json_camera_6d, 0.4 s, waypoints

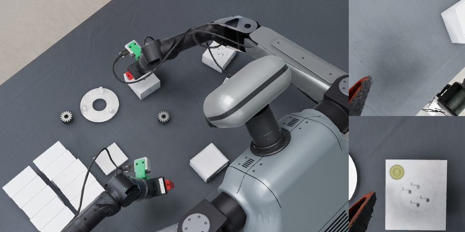R -118 -162 1514, -25 9 96, 79 -55 26, 91. L -53 220 1289, 32 14 94, 92 -27 -27, 91. Camera 1390, 0 -43 -90
{"right": {"position": [-0.118, -0.162, 1.514], "rotation": [-0.552, -0.831, -0.070, 0.794, -0.550, 0.260], "gripper": 0.091}, "left": {"position": [-0.053, 0.220, 1.289], "rotation": [-0.216, -0.951, 0.221, 0.922, -0.273, -0.274], "gripper": 0.091}}

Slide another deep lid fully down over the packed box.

{"right": {"position": [-0.117, -0.160, 1.520], "rotation": [-0.543, -0.837, -0.063, 0.793, -0.536, 0.290], "gripper": 0.091}, "left": {"position": [-0.052, 0.219, 1.289], "rotation": [-0.220, -0.951, 0.219, 0.922, -0.276, -0.273], "gripper": 0.092}}
